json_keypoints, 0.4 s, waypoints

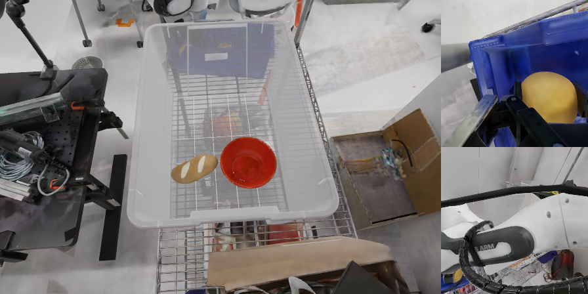R 620 376 53, -17 15 -97, 94 -28 -21, 56. Camera 719 -352 708, 1 45 -89, 100 -3 0
{"arm": {"points": [640.8, 358.5, 169.6, 584.6, 386.7, 60.5, 655.9, 365.3, 44.8]}}

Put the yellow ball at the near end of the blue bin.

{"arm": {"points": [643.2, 359.0, 165.4, 608.6, 378.4, 50.8, 642.1, 368.2, 44.4]}}
